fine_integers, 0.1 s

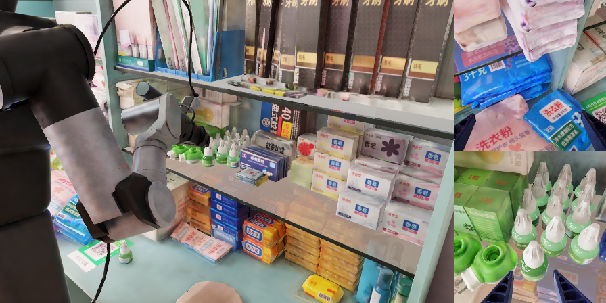R 461 -96 364, 82 27 -50, 31 -95 0, 39. L 242 414 381, 75 -31 -59, -38 -92 0, 103. Camera -227 -765 749, 71 59 -39, 64 -77 1
46062,-9617,36409,-25581,-4125,-14805,3921,24242,41377,38124,26002,-5176,13249,10340

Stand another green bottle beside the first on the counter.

46276,-9581,36420,-25606,-4053,-14806,4018,24242,41377,38124,26002,-5176,13249,10340
